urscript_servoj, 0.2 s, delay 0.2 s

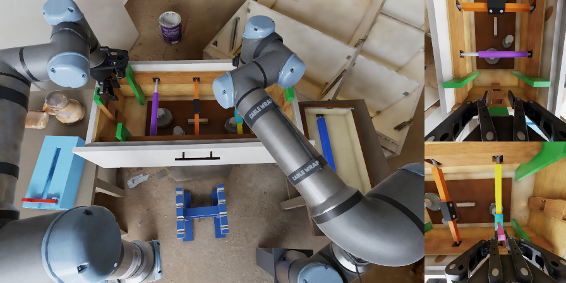R joints -57 -111 -72 -95 95 28, 569 -105 772, -17 0 -98, 7 -100 -1, 19. L joints -76 -100 -81 -89 90 100, 581 351 814, -1 0 -100, -100 -7 1, 52. Camera 148 6 1476, 37 -1 -93, 4 -100 2
servoj([-0.9914, -1.9430, -1.2536, -1.6623, 1.6664, 0.4891]) # right
rq_move(201) # right
servoj([-1.3267, -1.7506, -1.4174, -1.5538, 1.5704, 1.7416]) # left
rq_move(102) # left

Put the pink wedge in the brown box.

servoj([-0.9910, -1.9432, -1.2436, -1.6700, 1.6660, 0.4894]) # right
rq_move(254) # right
